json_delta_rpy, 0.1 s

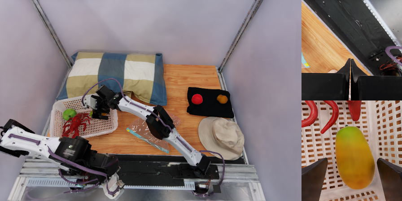R 315 262 56, 2 75 -67, 96 17 22, 84. L -25 106 201, -10 -38 -92, -72 66 -20, 0. Camera -149 -38 919, 54 -1 -84, 2 -100 2

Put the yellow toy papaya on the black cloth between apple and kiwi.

{"right": {"position": {"x": 0.7, "y": 0.5, "z": -2.4}}}
